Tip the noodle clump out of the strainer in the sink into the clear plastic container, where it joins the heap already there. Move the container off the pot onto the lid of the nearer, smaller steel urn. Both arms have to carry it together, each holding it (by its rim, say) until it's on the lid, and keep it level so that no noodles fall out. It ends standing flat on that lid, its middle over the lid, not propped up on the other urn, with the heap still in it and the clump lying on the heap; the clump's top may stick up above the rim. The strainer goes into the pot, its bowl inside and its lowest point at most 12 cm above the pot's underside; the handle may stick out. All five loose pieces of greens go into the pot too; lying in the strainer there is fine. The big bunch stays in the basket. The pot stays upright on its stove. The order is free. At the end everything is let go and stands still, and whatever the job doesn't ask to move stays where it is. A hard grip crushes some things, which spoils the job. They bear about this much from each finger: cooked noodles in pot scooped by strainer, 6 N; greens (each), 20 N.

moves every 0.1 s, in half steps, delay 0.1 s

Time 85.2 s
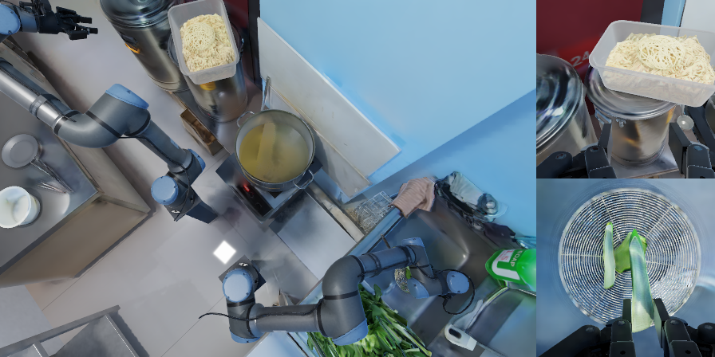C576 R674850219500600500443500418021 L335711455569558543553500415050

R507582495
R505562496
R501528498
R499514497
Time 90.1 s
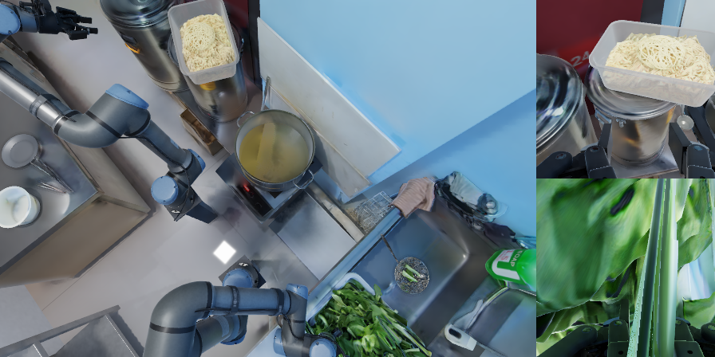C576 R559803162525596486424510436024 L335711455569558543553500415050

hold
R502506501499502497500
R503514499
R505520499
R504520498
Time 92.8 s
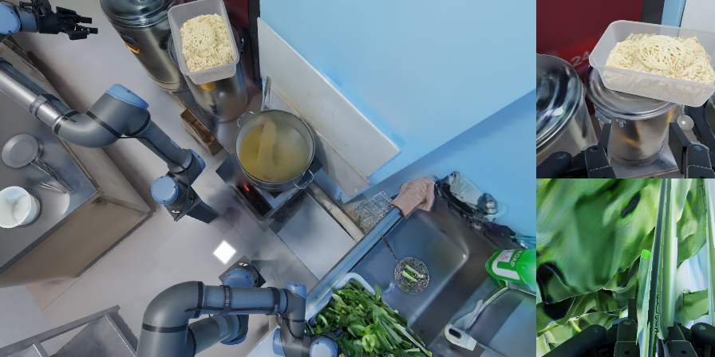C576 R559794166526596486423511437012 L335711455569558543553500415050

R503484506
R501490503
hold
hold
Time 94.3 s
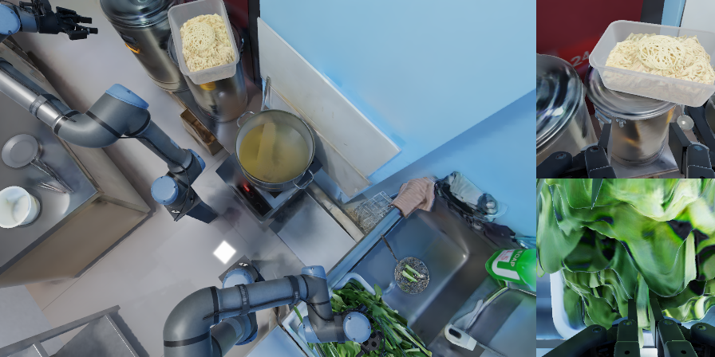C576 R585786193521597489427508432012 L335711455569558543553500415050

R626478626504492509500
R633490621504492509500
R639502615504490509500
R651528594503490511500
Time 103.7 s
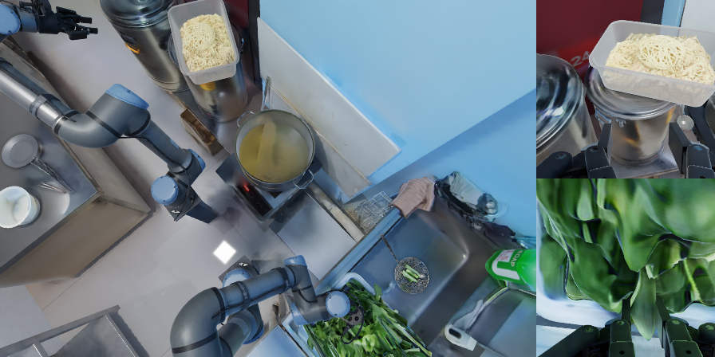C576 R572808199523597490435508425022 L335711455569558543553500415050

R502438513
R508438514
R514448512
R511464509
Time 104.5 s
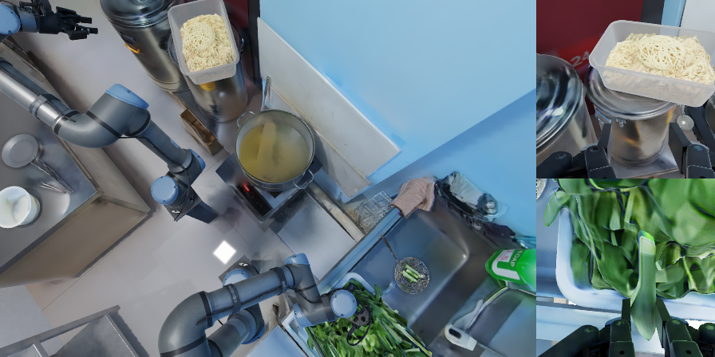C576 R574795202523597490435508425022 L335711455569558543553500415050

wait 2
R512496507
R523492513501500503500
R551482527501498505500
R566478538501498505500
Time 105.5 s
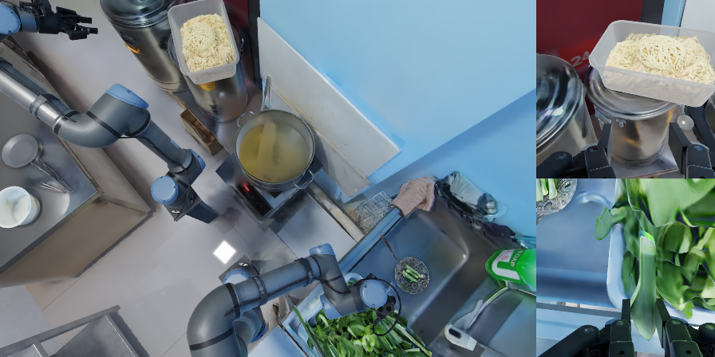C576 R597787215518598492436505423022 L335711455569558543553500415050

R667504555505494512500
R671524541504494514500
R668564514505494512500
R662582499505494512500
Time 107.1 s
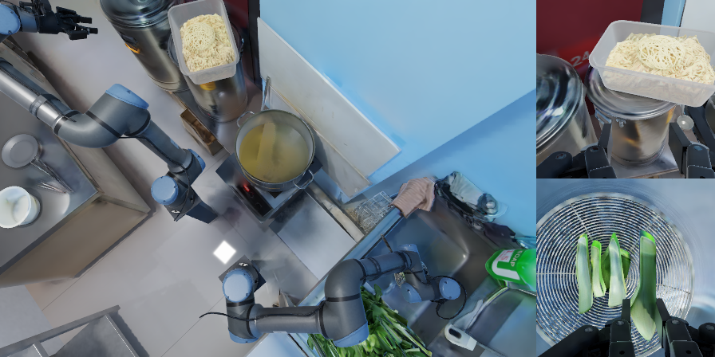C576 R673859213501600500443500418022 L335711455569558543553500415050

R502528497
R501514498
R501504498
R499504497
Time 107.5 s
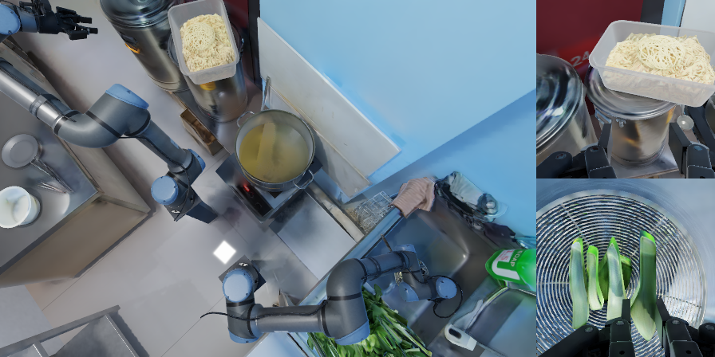C576 R673862213501600500443500418022 L335711455569558543553500415050

R499504497
R499504497
hold
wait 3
R500500500502500501514
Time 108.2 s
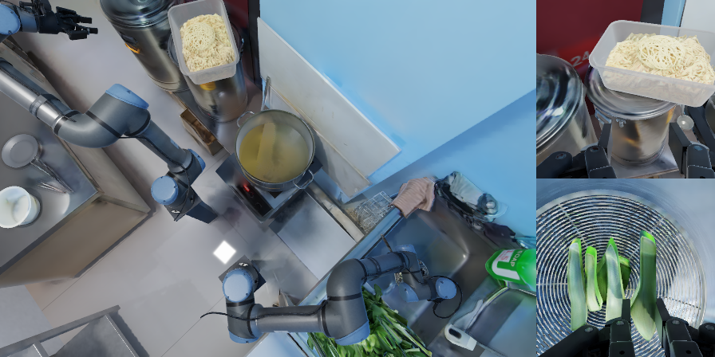C576 R673863212501600500443500418022 L335711455569558543553500415050

R500500500502500501514
R500500500499500502514
hold
hold
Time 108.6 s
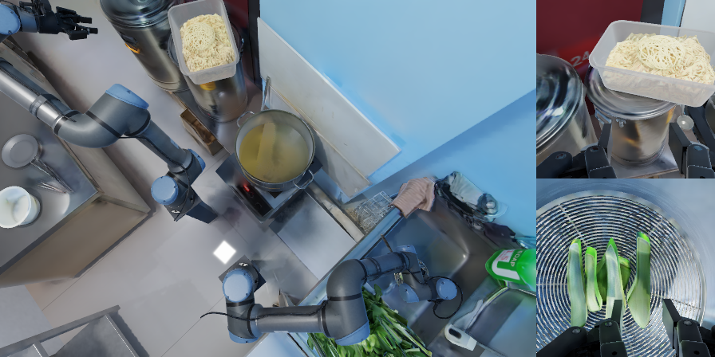C576 R673862212500600499443500418036 L335711455569558543553500415050

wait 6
R496482502
R493464505499502497500
R486420513497504494500
R483388518494504490500
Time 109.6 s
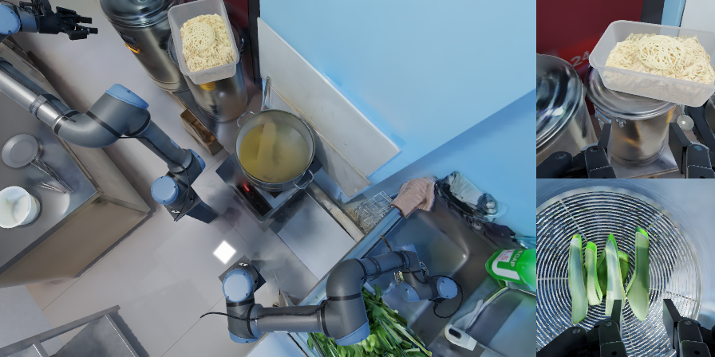C576 R671858213501600499442500419036 L335711455569558543553500415050

R472356528493506489500
R464346535491506488500
R449350556489508487500
R440362572489506487500
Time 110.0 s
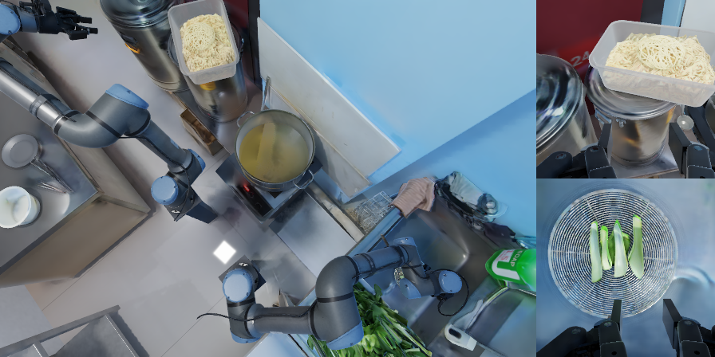C576 R665832220508599493439499421036 L335711455569558543553500415050

R425394598491506488500
R417416612492506486500
R417452616491506488500
R424472608493506489500
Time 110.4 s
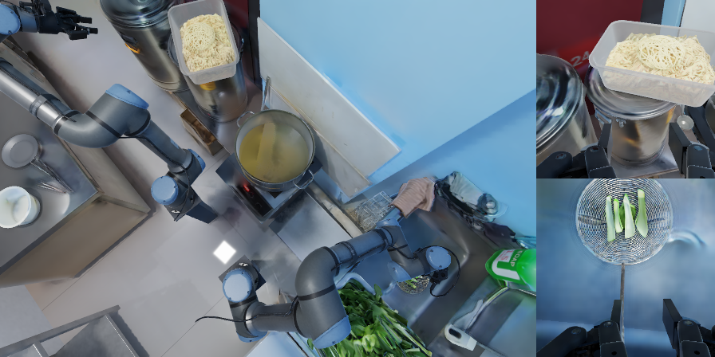C576 R650816239515598487436499423036 L335711455569558543553500415050

R445490579495504493500
R460492558499502495500
R482494524
R491494511
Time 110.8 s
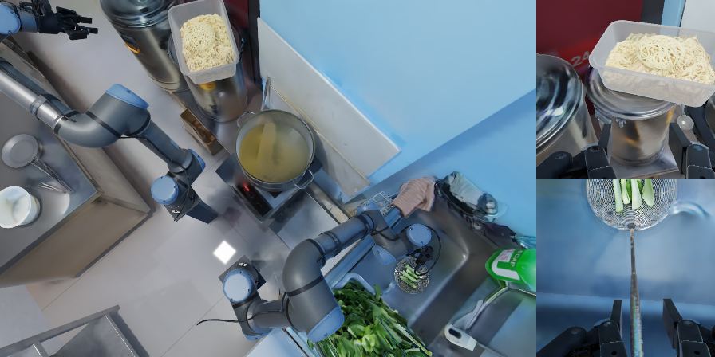C576 R642816251518597484434500424036 L335711455569558543553500415050

R501494498
R501494498
R501494498
R501496498
hold
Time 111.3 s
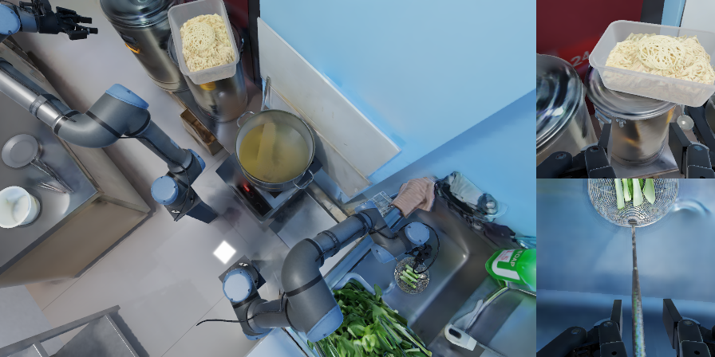C576 R642815251518597484434500424036 L335711455569558543553500415050

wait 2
R502512501498502499500
R502524501497502498500
R503548502496504495500
R505566503494502494500
R506574501494502494500
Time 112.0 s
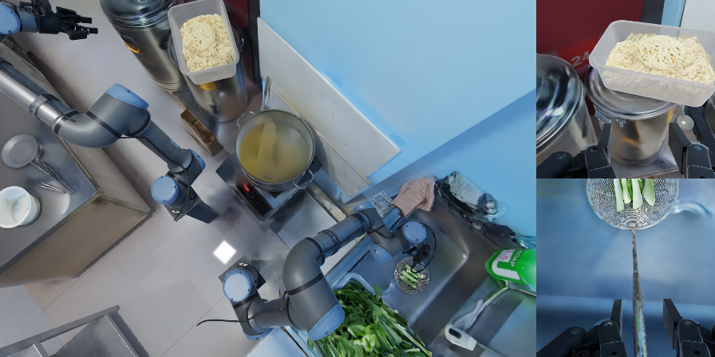C576 R643821251521596482433501426036 L335711455569558543553500415050

R508570498495502497500
R508564493
R509560492
R508550491
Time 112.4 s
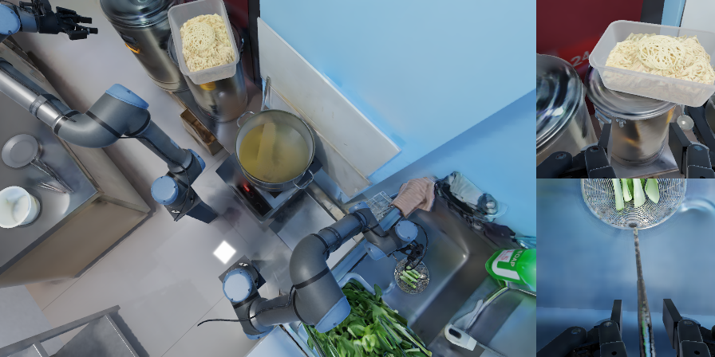C576 R645832250522595480432500426036 L335711455569558543553500415050

R507544492
R503526495500500500464
R501514498500500500464
R498506499500500500466
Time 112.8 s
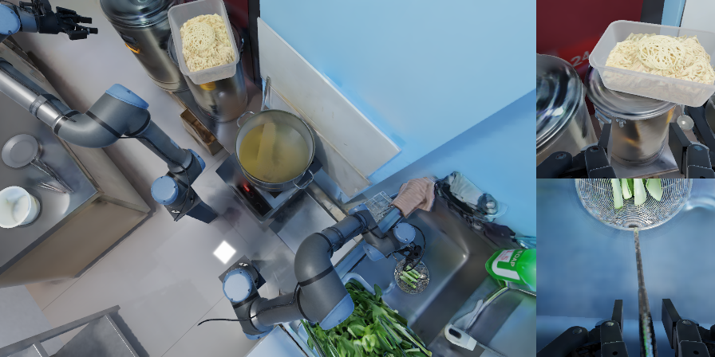C576 R646837249522595480432500426020 L335711455569558543553500415050

R500504500499500502481
R500504500499500502487
R500504500499500502487
R500504500500500500487
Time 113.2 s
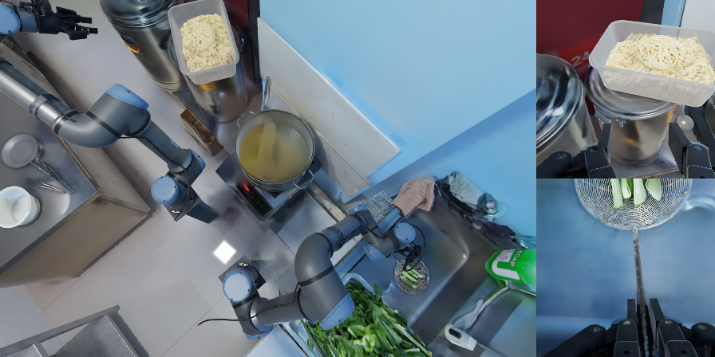C576 R646837249522595479432500426013 L335711455569558543553500415050

hold
hold
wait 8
R500486500497500498490
R501470498496500495490
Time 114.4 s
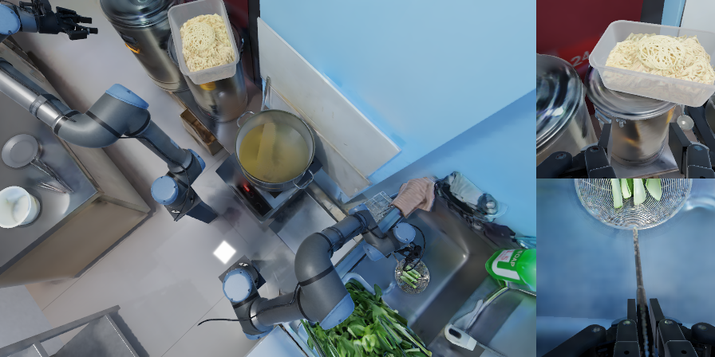C576 R646837249522595479432500426013 L335711455569558543553500415050

R506434494490500490490
R510408494487500483490
R515384495481500480490
R517376498482500478490
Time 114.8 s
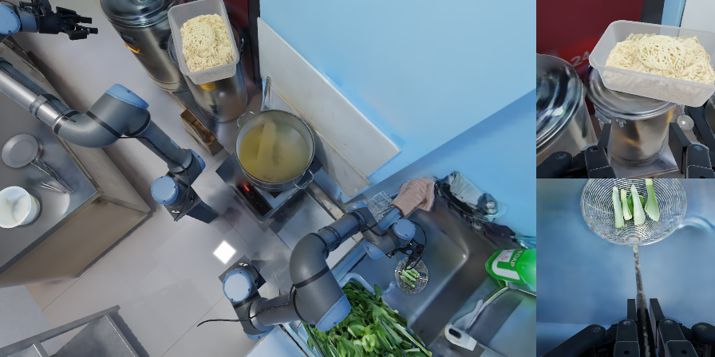C576 R647824247530591471432499426013 L335711455569558543553500415050

R521364503481500477490
R524358507480500475490
R525366510481500477490
R523378509484500479490
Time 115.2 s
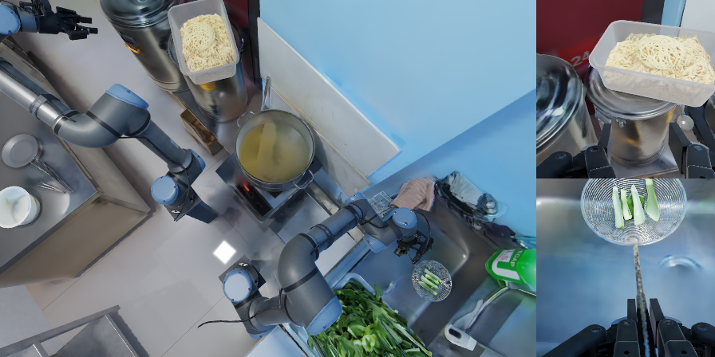C576 R651800248542581460432499427013 L335711455569558543553500415050

R517410507487500486490
R510432506491500488490
R505464503496500495490
R502480504
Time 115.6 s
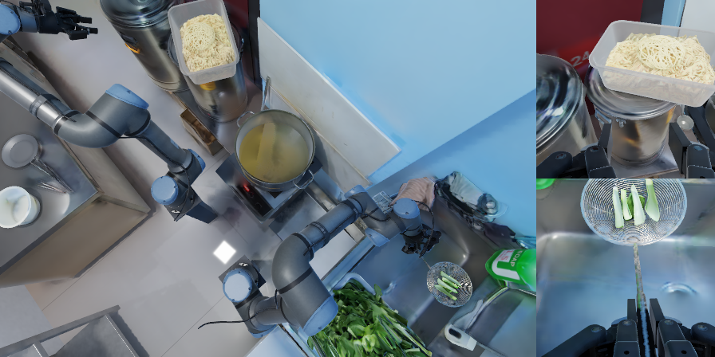C576 R653788249548576455432499427013 L335711455569558543553500415050

R502490501
R500494500
R500494500
R500494500
R500494500
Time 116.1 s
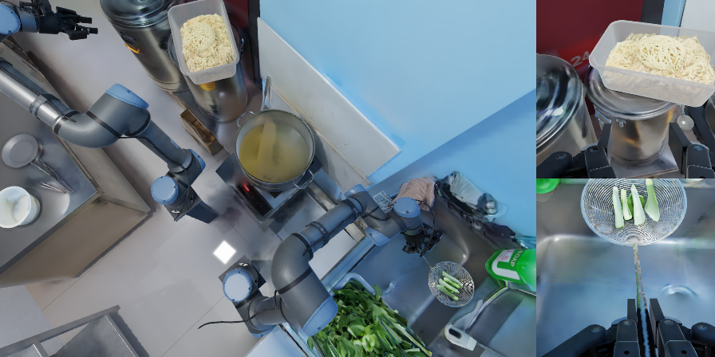C576 R653787249547576455432499427013 L335711455569558543553500415050

R502496501
hold
hold
hold
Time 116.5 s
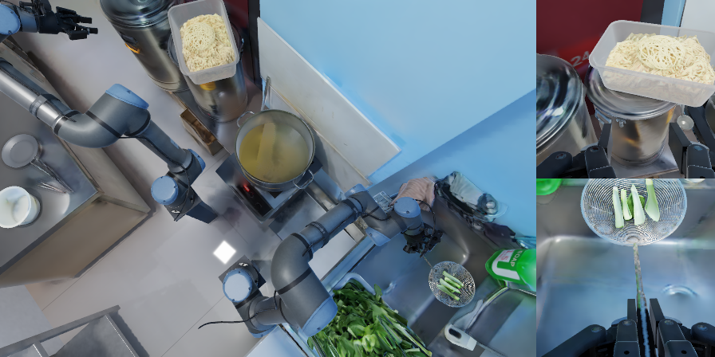C576 R653787249548576455432499427013 L335711455569558543553500415050

hold
R484498504500496500490
R470494508500490500490
R440484521500482500490
R421478528500476500490
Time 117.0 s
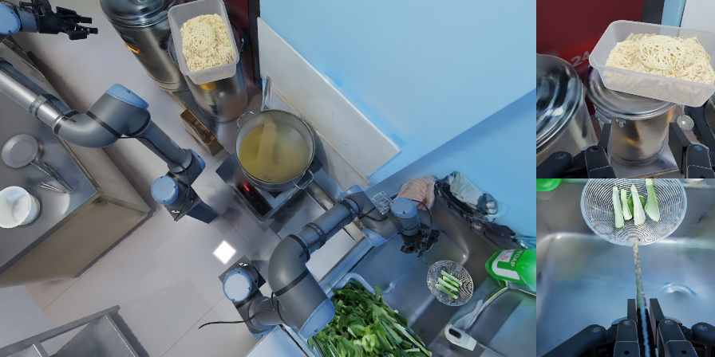C576 R649786250550576458436499423013 L335711455569558543553500415050

R387470539500466500490
R369464542501460503490
R354458545501454503490
R354458545501452503490
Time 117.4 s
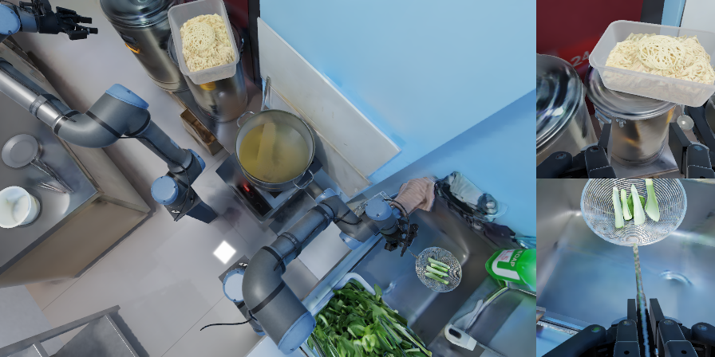C576 R626780257557577470456498410013 L335711455569558543553500415050

R358458543501450503490
R362458543501450503490
R369460542501452503490
R373462544499454502490
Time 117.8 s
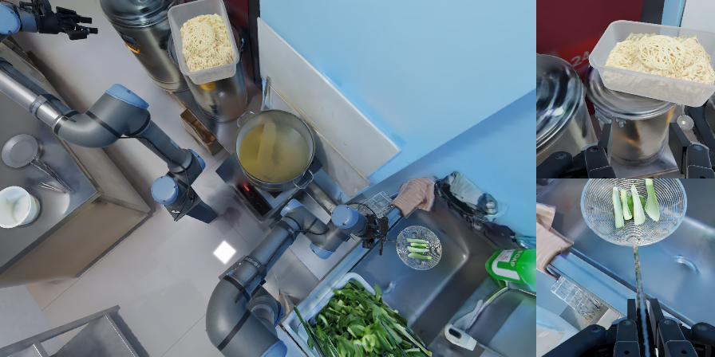C576 R601772265562578490486498401013 L335711455569558543553500415050

R381466547499456502490
R384470549499458502490
R389474552501458503490
R390474554500460504490
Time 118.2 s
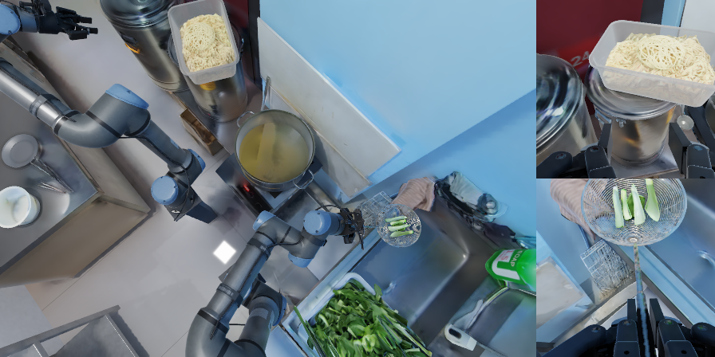C576 R579766274562578506513498401013 L335711455569558543553500415050

R394478559498460503490
R398480561498462503490
R400484565498464503490
R401484568498466503490
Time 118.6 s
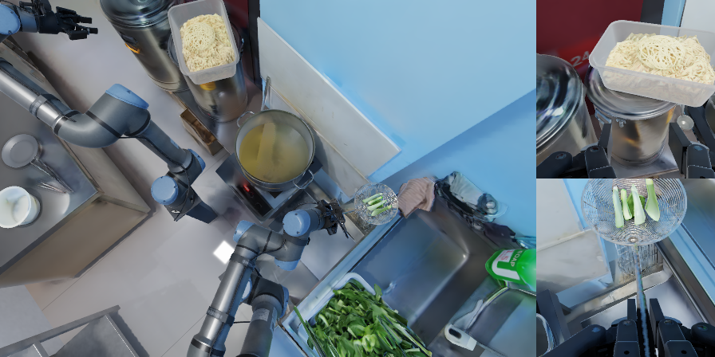C576 R560762285557580520536498407013 L335711455569558543553500415050

R402488573498468503490
R403488576499470502490
R406492580498472503490
R405494581498472503490
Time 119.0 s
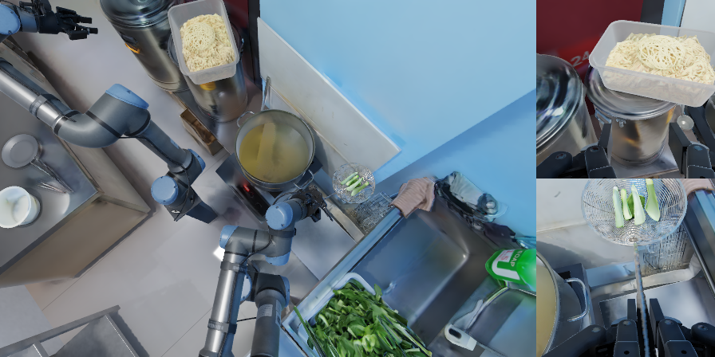C576 R543761298550581530554497416013 L335711455569558543553500415050

R407494585498472503490
R406496587498472503490
R410496589498472503490
R410496589496472502490
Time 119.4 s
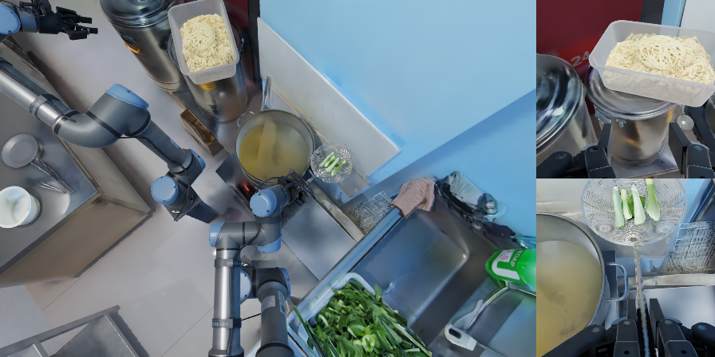C576 R526760314543583537568498426013 L335711455569558543553500415050

R410496591498472503490
R412494592498472503490
R416498594498472503490
R416500594496472502490
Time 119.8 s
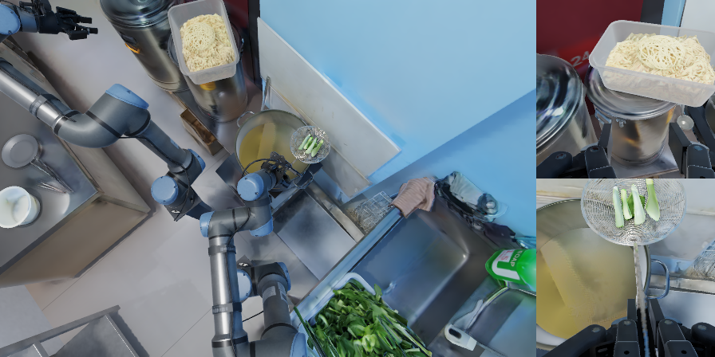C576 R510759330534584542580498440013 L335711455569558543553500415050

R422518591495472504490
R426534589494474506490
R443564575492476507490
R450582566490478506490
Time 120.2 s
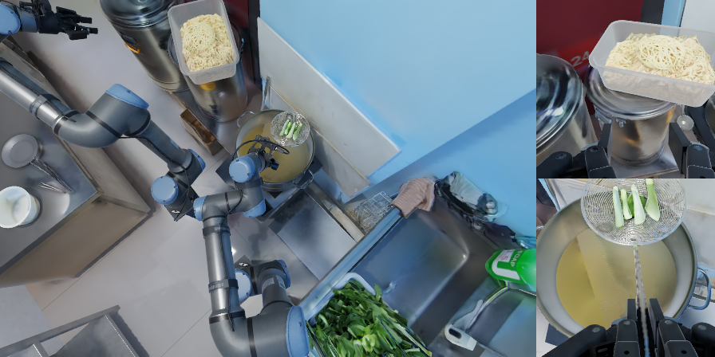C576 R497764346524587544589499454013 L335711455569558543553500415050

R472604544488484505490
R482612531487488506490
R498616515485494505490
R502616508487494506490
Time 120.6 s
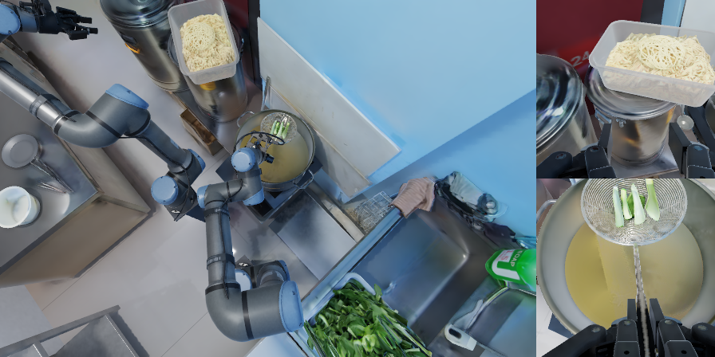C576 R493783353517591539592499462013 L335711455569558543553500415050

R508616502488496505490
R506616501488496505490
R508616502486496504490
R508618502488496505490
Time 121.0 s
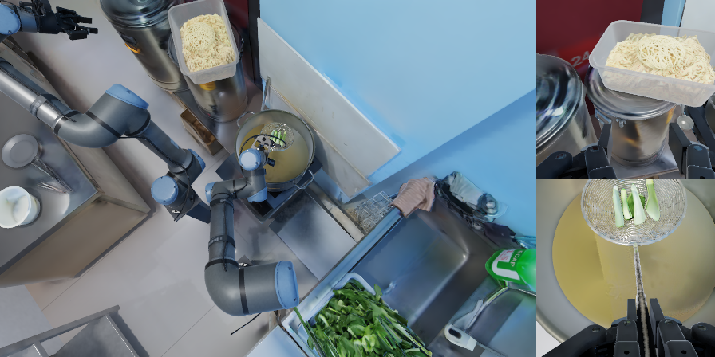C576 R494804353514594532593499464013 L335711455569558543553500415050

R508618502488496505490
R507618504487496506490
R505606503488496505490
R507594504491496504490
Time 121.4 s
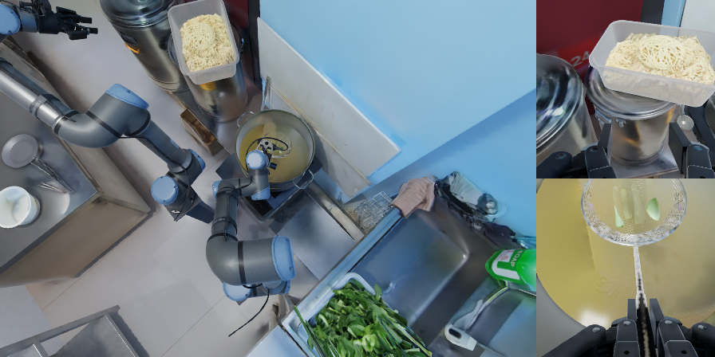C576 R496825354510596525594499466013 L335711455569558543553500415050

R503572502
R503562499
R498546499
R498540499
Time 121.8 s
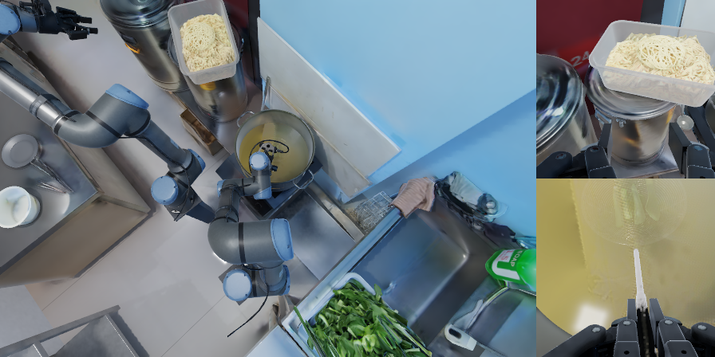C576 R496837354509597523594499467013 L335711455569558543553500415050

R498524499
R498512499
R498504499
R498504499
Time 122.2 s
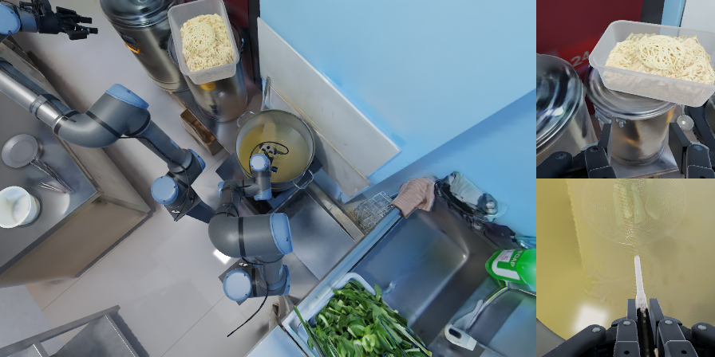C576 R496839354509597523594499467013 L335711455569558543553500415050

R498504499
hold
hold
hold
R500500500500500500527
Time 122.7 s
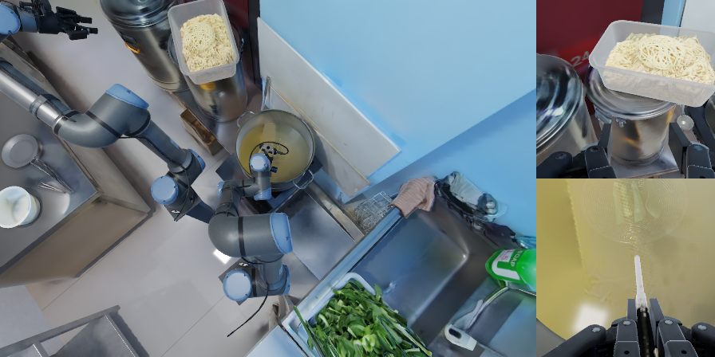C576 R496839354509597523594499467013 L335711455569558543553500415050

R500500500500500500527
R500500500500500500527
R500500500500500500517
R500500500500500500505
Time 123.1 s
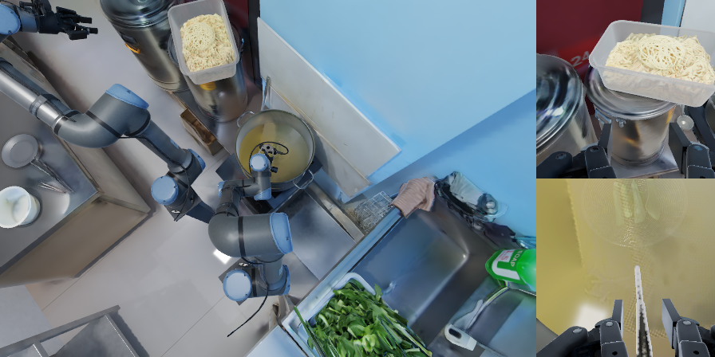C576 R496839354509597523594499467040 L335711455569558543553500415050

hold
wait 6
R499486497
R497474494
R496442486
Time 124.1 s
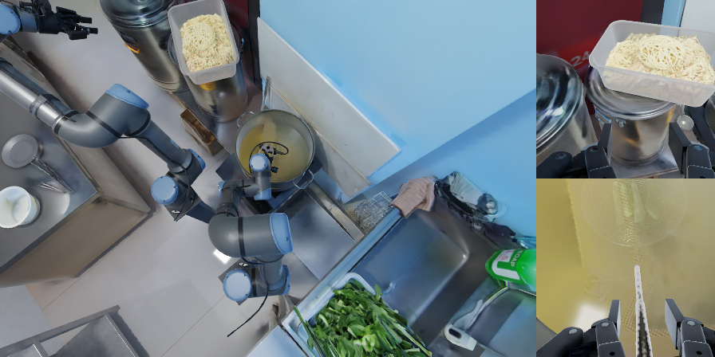C576 R496838354509597523594499467040 L335711455569558543553500415050

R494422483
R491396479
R491388479
R493376480505500499500
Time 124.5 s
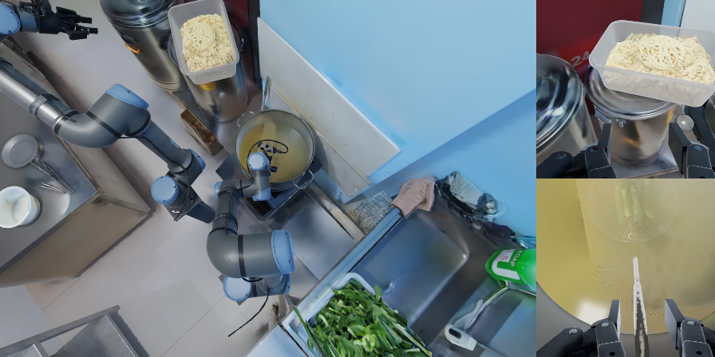C576 R494822350509597523594499467040 L335711455569558543553500415050

R493374480508500498500
R492372482509500496500
R493370484509500496500
R494368487511500497500
